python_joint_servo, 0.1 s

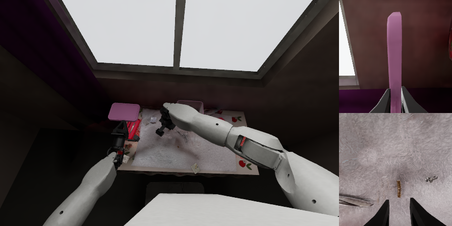R joints -40 -13 77 67 45 0 75, 495 58 37, -6 -4 -100, 57 82 -7, 22. L joints -21 37 -19 -92 -54 14 -31, 477 322 147, 100 -5 -1, -1 0 -100, 11. Torso joints -170. Base. Head 0 62. Camera 160 60 878, 47 0 -89, 1 -100 1
right.servo_j([-0.694, -0.234, 1.341, 1.167, 0.778, -0.002, 1.313])
right.gripper.move(0.022)
left.servo_j([-0.363, 0.644, -0.340, -1.606, -0.936, 0.250, -0.533])
left.gripper.move(0.011)
torso.move(-0.170)
base.move(0.000, 0.000, 0.000)
head.move(-0.001, 1.077)

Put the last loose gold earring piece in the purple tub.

right.servo_j([-0.692, -0.234, 1.344, 1.166, 0.779, -0.002, 1.311])
left.gripper.move(0.000)
head.move(0.000, 1.076)
